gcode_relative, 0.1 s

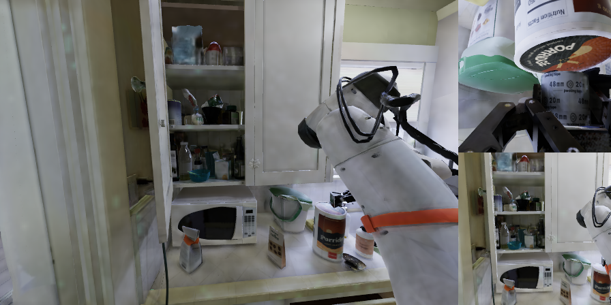R 316 -423 291, 78 29 -55, -32 95 4, 50. Camera 14 369 593, 85 -51 -11, -52 -86 -1

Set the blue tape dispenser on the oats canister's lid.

G91 G1 X2.5 Y0.0 Z-2.0 A0.0 B0.0 C-0.1 S10.5
